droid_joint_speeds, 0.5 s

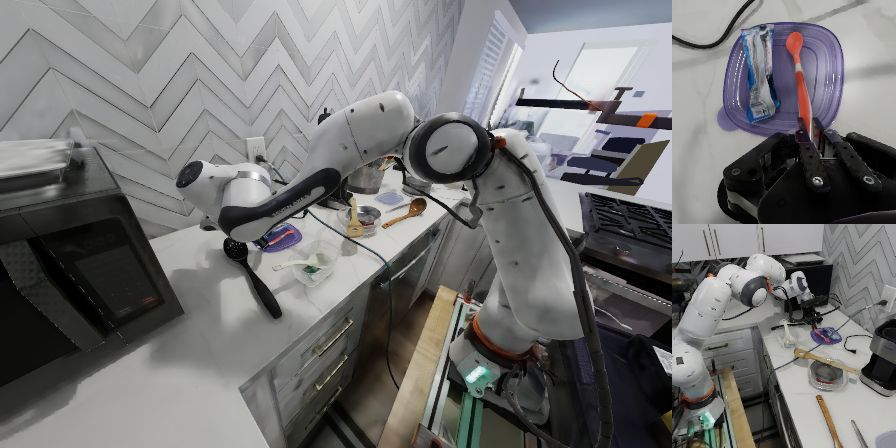R joints 4 37 26 -84 -47 105 -39, 678 159 28, 11 -49 -86, -98 7 -17, 13. Camera 160 493 480, 48 -70 -53, -80 -59 6

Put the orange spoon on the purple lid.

[0.01, 0.00, -0.01, 0.01, 0.01, 0.00, -0.01, 0.99]
